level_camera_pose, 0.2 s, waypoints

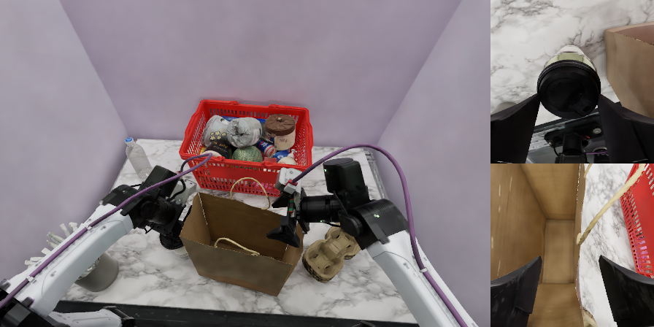R 72 536 277, -87 44 20, 22 -1 98, 80. L -211 676 312, 15 93 33, 91 0 -42, 77. Camera 833, 0 76 65, 100 -1 0
R518634319413544520522499598080 L447669328515593533591500458077

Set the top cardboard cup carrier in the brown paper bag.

R524624317414545524533513594080 L448672330515593532590500457074
